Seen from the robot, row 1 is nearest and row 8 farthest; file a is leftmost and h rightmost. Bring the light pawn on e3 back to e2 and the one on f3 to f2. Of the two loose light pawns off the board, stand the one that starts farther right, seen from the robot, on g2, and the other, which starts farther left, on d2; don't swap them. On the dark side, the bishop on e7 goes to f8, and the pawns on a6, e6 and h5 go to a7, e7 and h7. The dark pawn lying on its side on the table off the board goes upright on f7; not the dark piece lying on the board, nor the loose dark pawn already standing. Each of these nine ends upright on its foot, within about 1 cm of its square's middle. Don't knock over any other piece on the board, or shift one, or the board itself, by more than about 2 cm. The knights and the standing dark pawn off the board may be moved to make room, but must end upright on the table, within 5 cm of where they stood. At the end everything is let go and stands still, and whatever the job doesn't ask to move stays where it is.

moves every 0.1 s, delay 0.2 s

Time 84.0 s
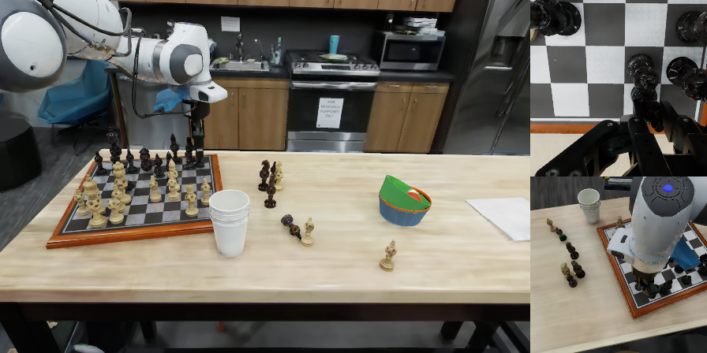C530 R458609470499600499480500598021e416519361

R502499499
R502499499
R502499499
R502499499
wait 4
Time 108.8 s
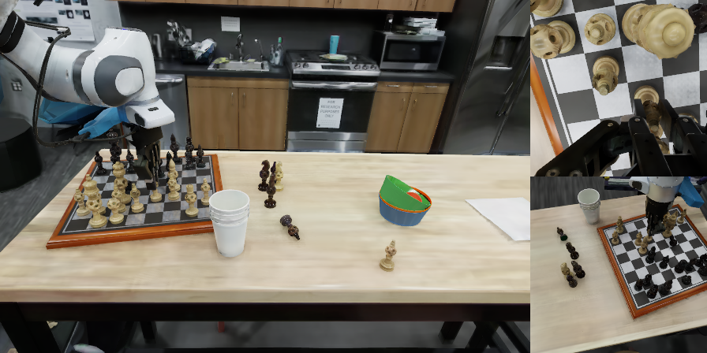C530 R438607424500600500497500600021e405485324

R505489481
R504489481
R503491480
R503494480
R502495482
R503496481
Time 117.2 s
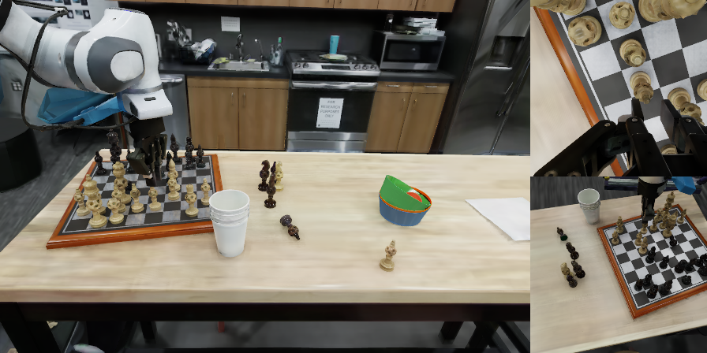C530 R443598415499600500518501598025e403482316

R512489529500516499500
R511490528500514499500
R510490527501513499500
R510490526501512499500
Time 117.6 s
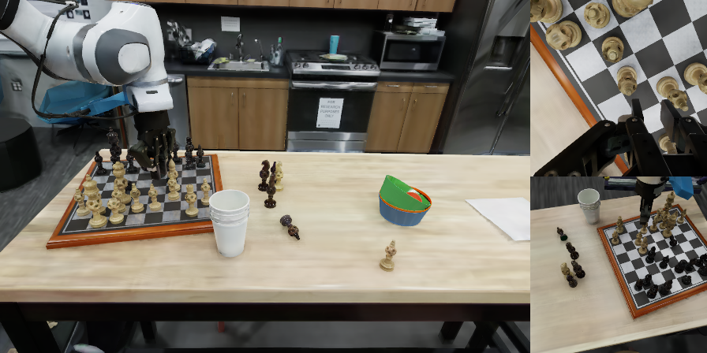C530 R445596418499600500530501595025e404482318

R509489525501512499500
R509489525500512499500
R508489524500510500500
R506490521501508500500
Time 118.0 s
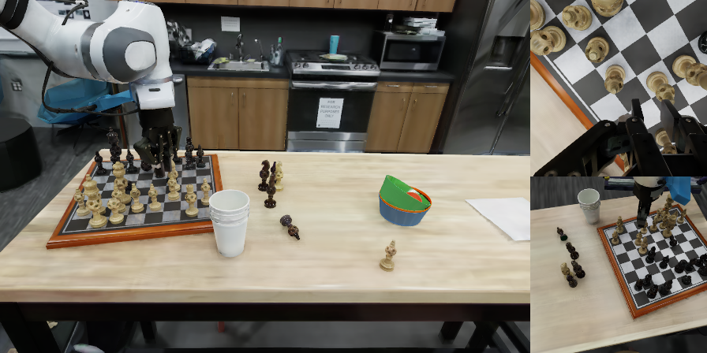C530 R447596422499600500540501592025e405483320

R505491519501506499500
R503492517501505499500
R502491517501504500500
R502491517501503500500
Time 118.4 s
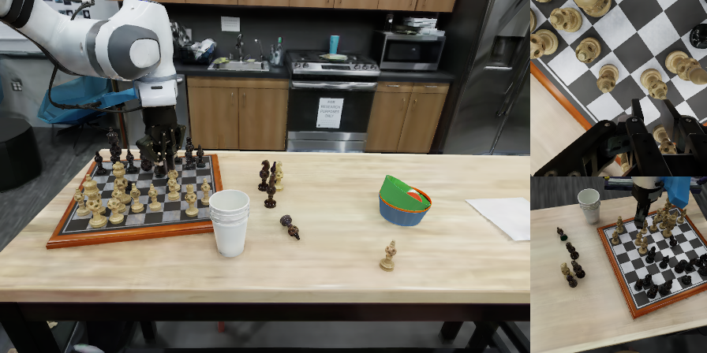C530 R448595423499600499544501590025e406484322

R502492516
R501494512
R499497508
R498499503
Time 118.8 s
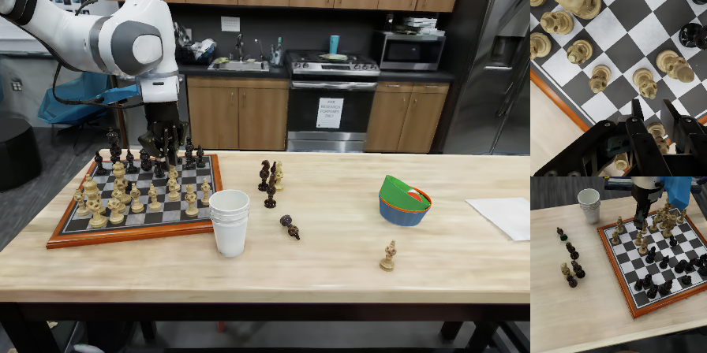C530 R449594426500600500546500589025e406485323

hold
hold
R500500498
R500500498
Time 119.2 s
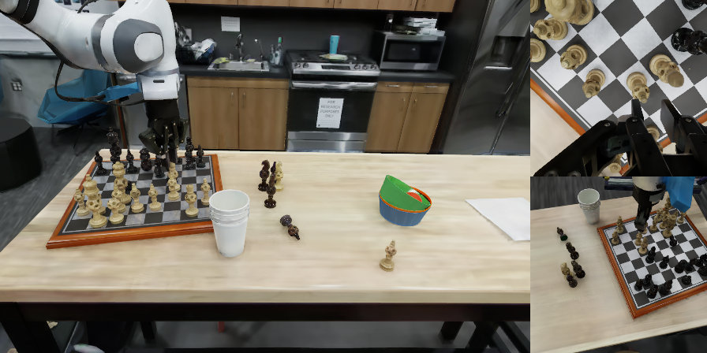C530 R448593428499600500547500588025e406485324

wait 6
R500504498
R500509498
R500516499
R500522500
R501524502
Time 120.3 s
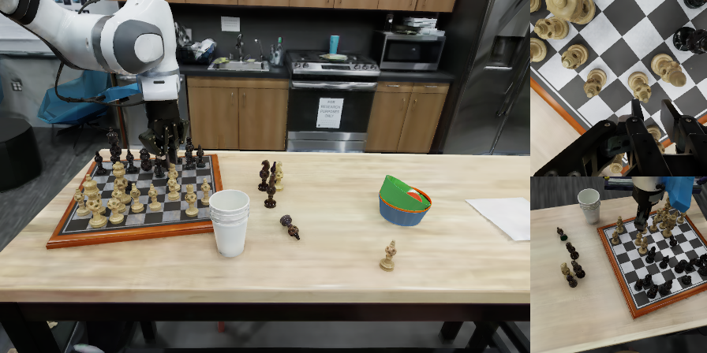C530 R448594427499600499547501588025e406485325

R502524504
R502520505
R503516505
R502510505503500499500
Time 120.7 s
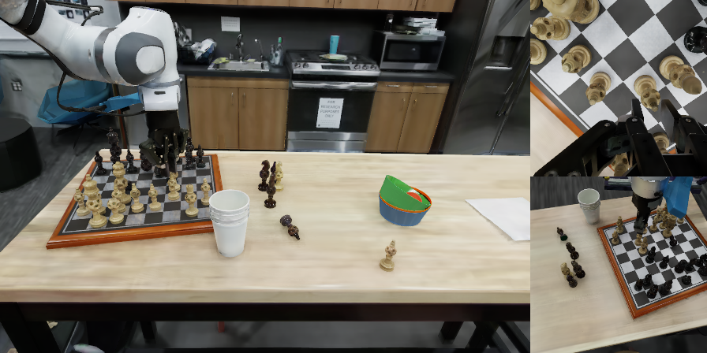C530 R448600426498600498547503588025e407486326

R502507505503500499500
R502504505503500498500
R502503505503500498500
R502503505
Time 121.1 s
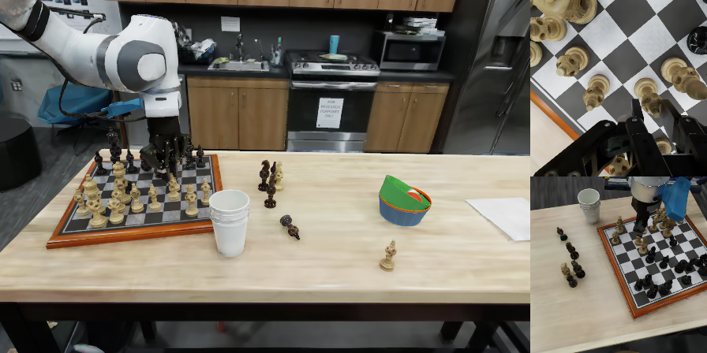C530 R448602426498600498547503588025e407487327

R502503504
R502503502501500499475
R502502501501500499475
R502501501500500499479
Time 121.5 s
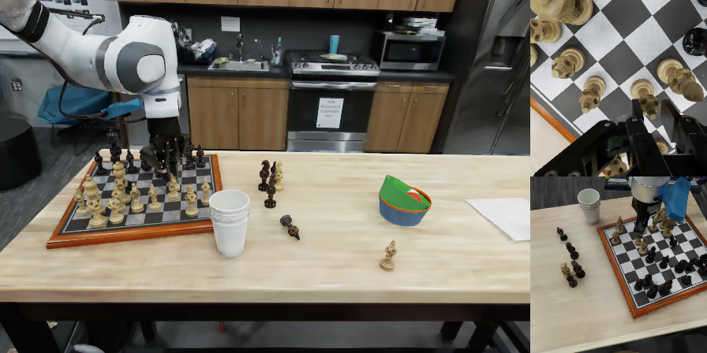C530 R448602427499600500547501588025e407487327

R501500501500500500489
R501496500500500500492
R501491500500500500492
R501484493500500500492
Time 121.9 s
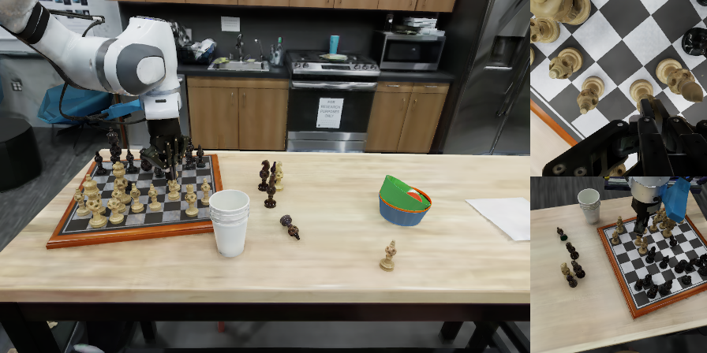C530 R448603427500600500547500588008e407486327

R502477486
R502477478
R500481470
R498486469
R497494471498498501492
R498499476498497500492
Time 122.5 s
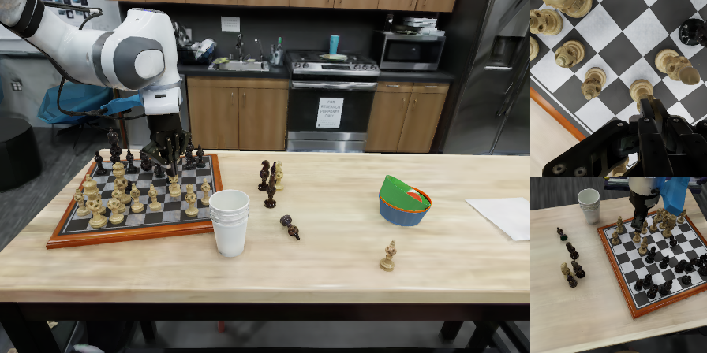C530 R450599425500600502549498587008e406485324

R499502480498497500492
R500501485499497500492
R502501490499497499492
R502502492500497499492
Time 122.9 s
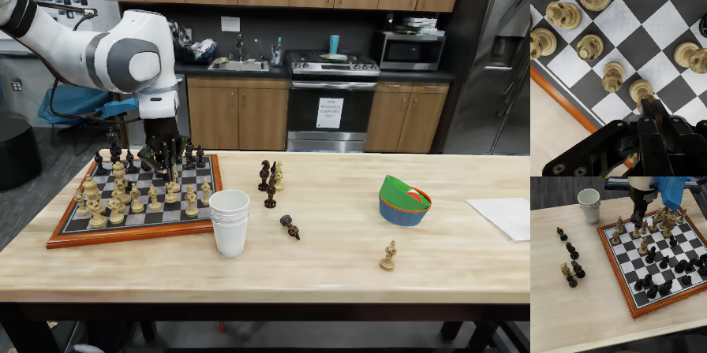C530 R449600420499600501550500587008e406484321

R503502494500497499492
R503503494500497499492
R503502495500497499492
R503501496500497499492
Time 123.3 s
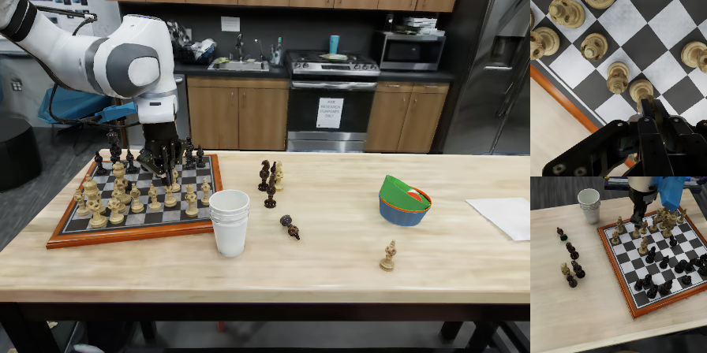C530 R449602419499600500550500587008e406484321

R504499496500497499492
R504498497500497499492
R504498497500497499492
R504498497500497499492
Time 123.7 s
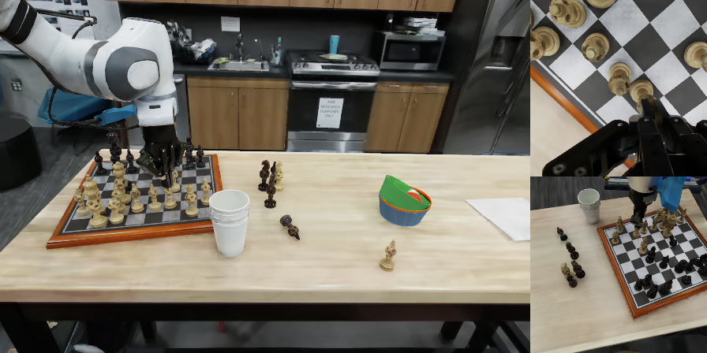C530 R448603418499600501550500587008e406484321

R504498497499497500492
R503498497
R501498498
R499498499
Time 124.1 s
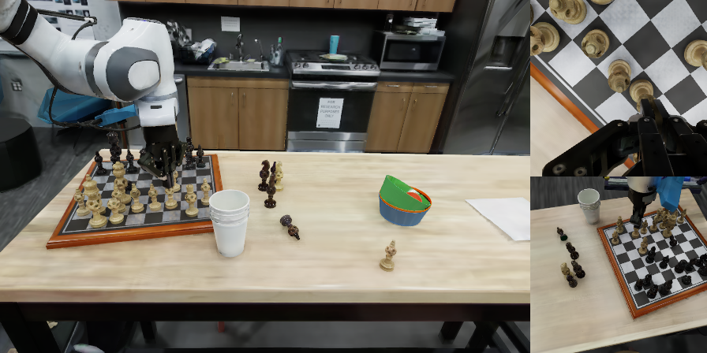C530 R449603418500600501548500588008e406484321

R498498499
R498498499
R498498499
R499498499
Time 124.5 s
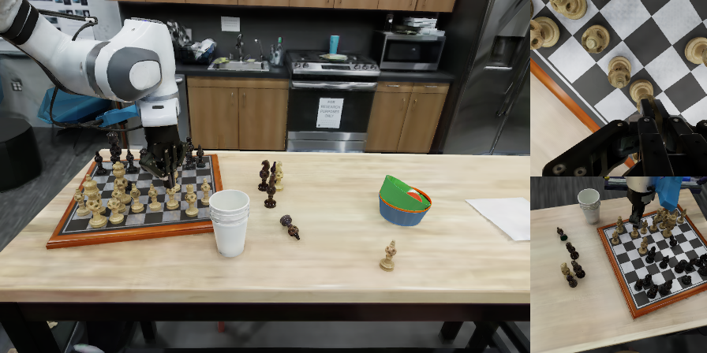C530 R450603418500600500547500588008e406484321

R499498499
R499498499
hold
hold
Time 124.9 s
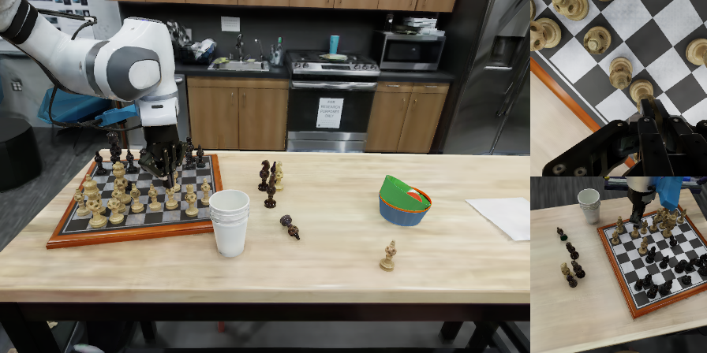C530 R449602417500600500547500588008e406484320

hold
hold
hold
R501500501500500500517
R501499501500500500517
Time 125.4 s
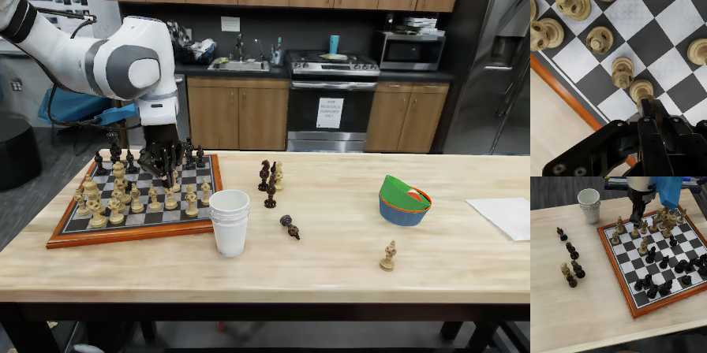C530 R449602417499600500547500588008e406483320

R501494501500500500516
R500488501500500500507
R503474500500500500511
R505462498501500499511
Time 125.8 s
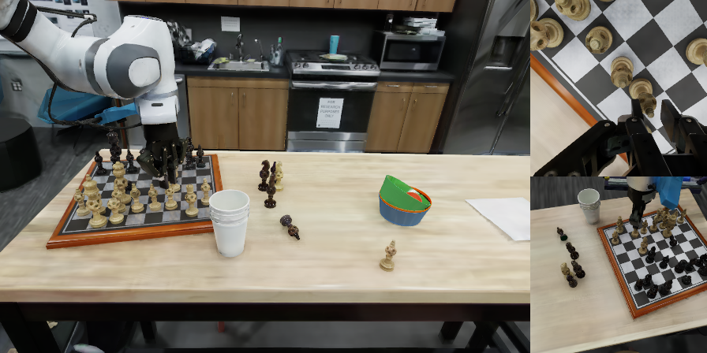C530 R449601417499600500547501588025e405483320

R520454492501500499508
R535452486
R545465482
R550479481
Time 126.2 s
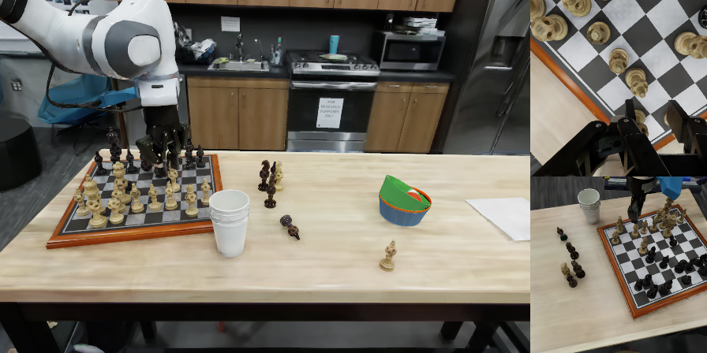C530 R451593417500600500547500588036e405482317

R549492482
R533500489
R532504492
R534507493
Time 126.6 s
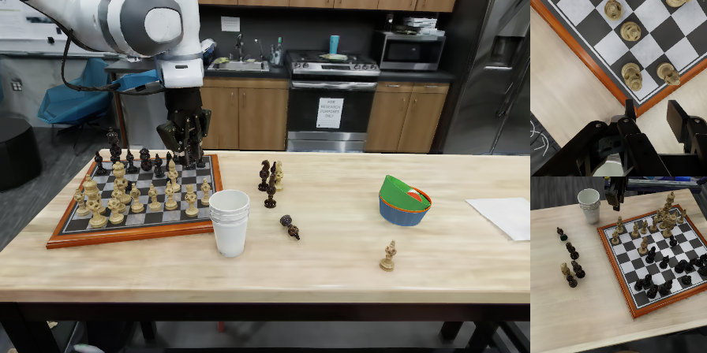C530 R466583411501600501548499588036e406481313

R542509492
R534509494
R537510494
R538511495
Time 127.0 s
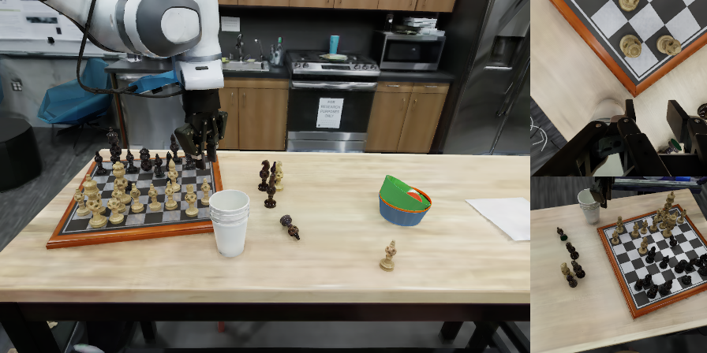C530 R476582406501600500548499588036e408482313

R543512493
R533511497
R535512497
R536512497
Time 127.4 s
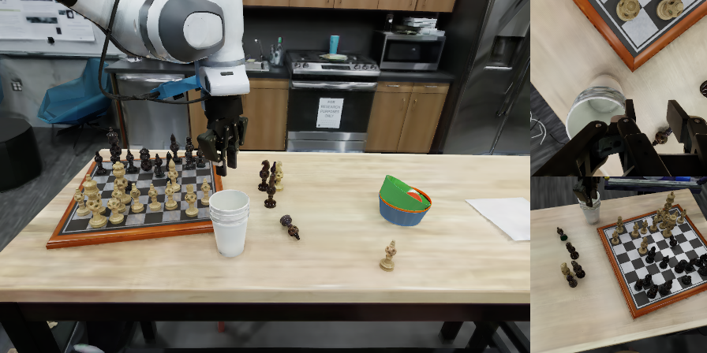C530 R485583403502600500547499588036e410483315

R542512495
R533511498
R535512497
R537512497
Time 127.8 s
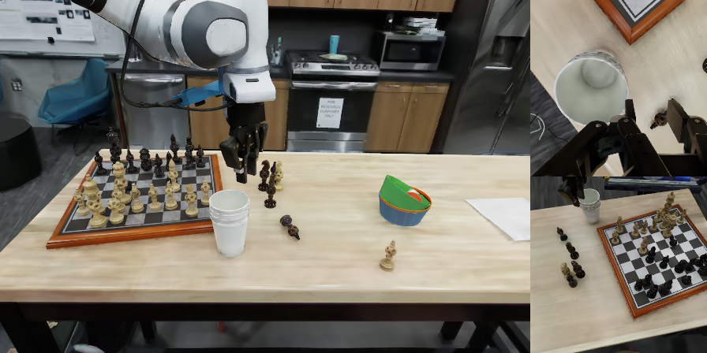C530 R497585398502600499547500588036e414485318

R543513496
R534511498
R537512498
R538512497
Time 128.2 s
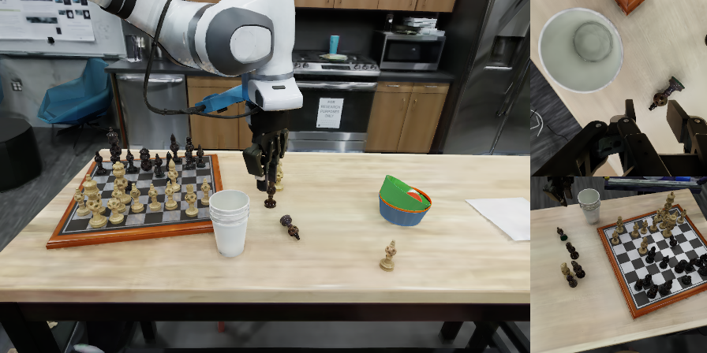C530 R506587395502600499547500588036e418486321

R544513495
R535512498
R538512497
R540513497
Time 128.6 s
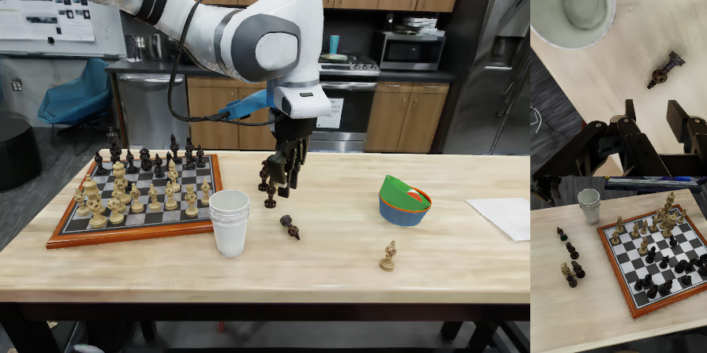C530 R518588391501600499547500588036e424490324

R545513496
R536512498
R539513498
R541513497
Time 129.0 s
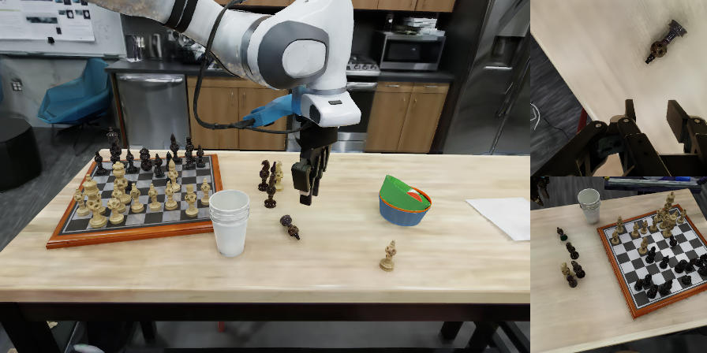C530 R529590387501600499547500588036e429494326

R546513496
R537512498
R540513498
R542513498
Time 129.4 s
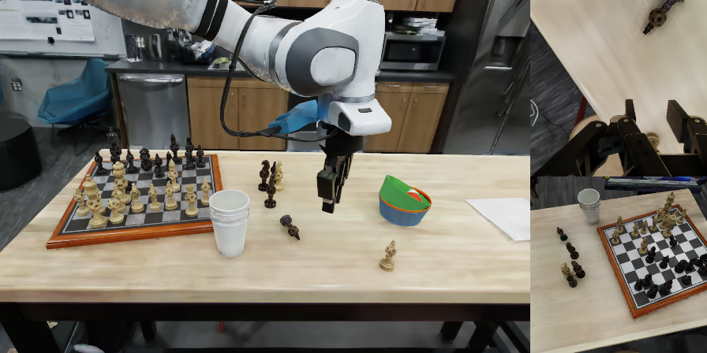C530 R539591384501600499548500588036e435498328

R548514496
R539513498
R539514498
R536514500
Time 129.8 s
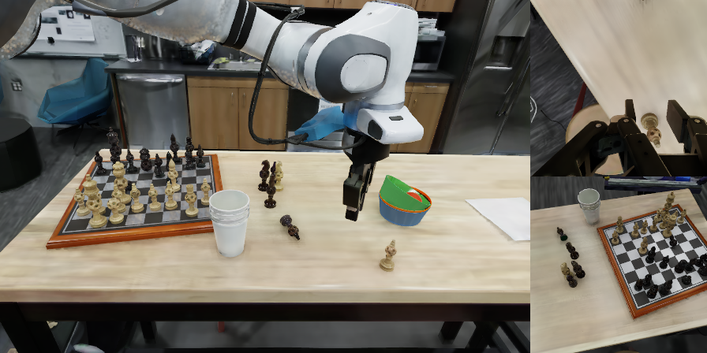C530 R549593380500600499548501588036e442504330

R535512502
R533512502
R529512503
R522511506
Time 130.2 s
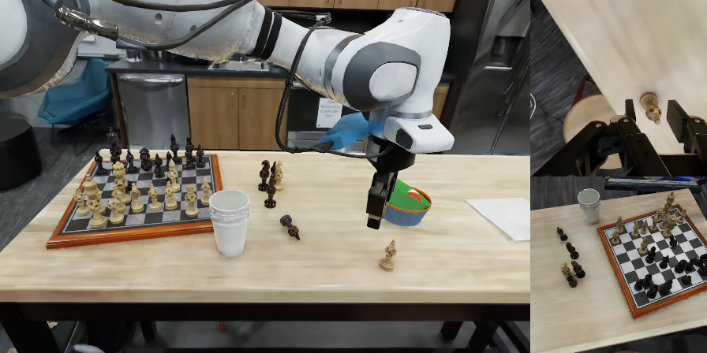C530 R558594377500600499548501588036e449511330

R518513508
R514514509
R512515509
R512515508
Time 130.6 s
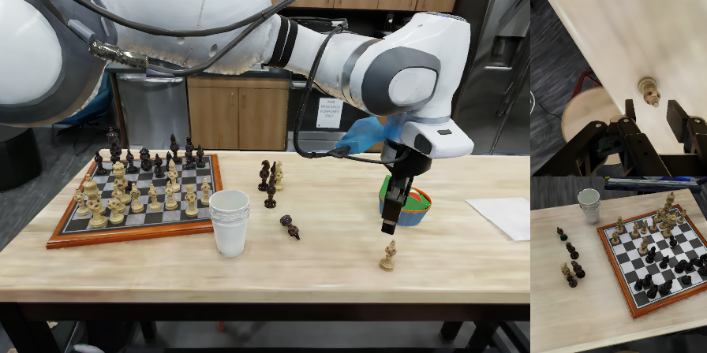C530 R564595375500600499548501588036e453516330

R511515507
R511515507
R510514507
R507512509
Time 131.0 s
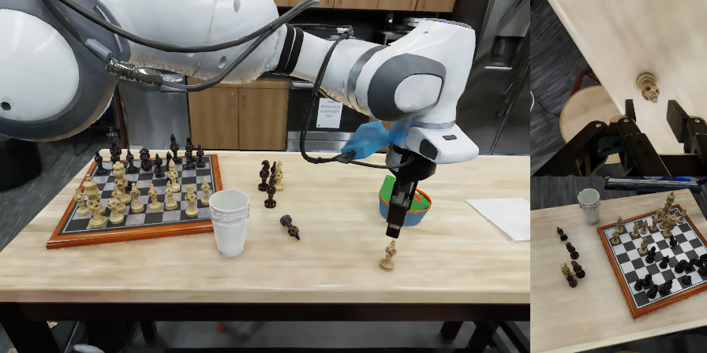C530 R566597374500600498548501588036e455519331

R505510509
R504509510
R503508510
R503508510
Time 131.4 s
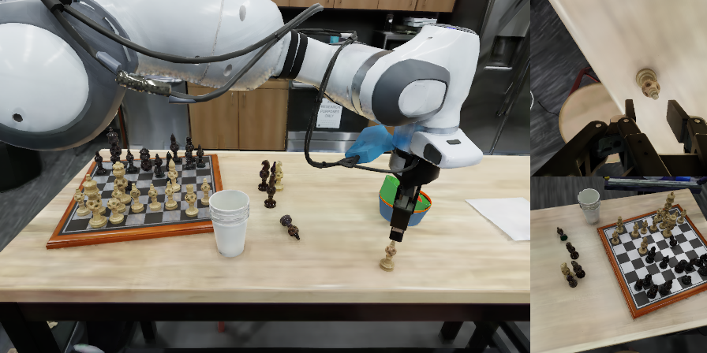C530 R568599374500600498548501588036e456521331

R503508508
R502506504
R502503501
hold
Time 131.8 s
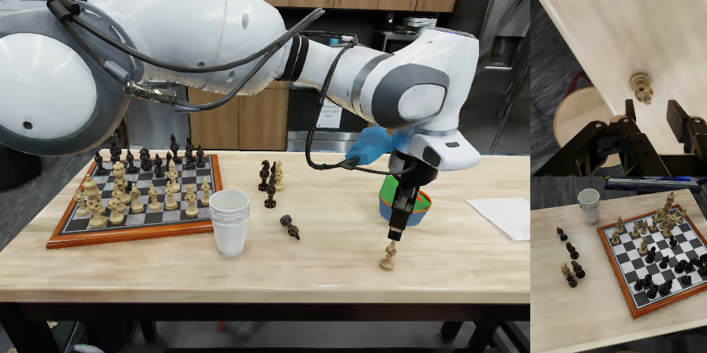C530 R568600376500600500547500588036e457523331

R501498499
R500498499
hold
hold
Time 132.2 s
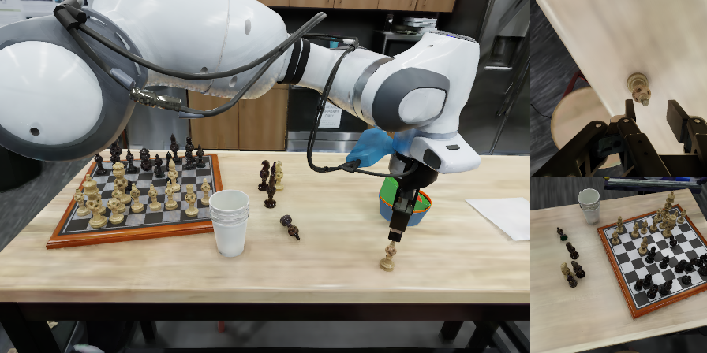C530 R568601377500600501547500588036e458524331

hold
R498506500
R498512500
R498522500
R498531500
R499532501
R500531501
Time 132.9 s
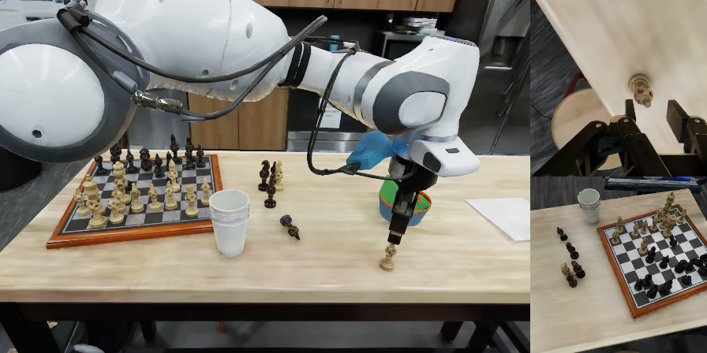C530 R568602376499600500547500588036e458524331

R500524502
R500518502
R500511502
R500506502
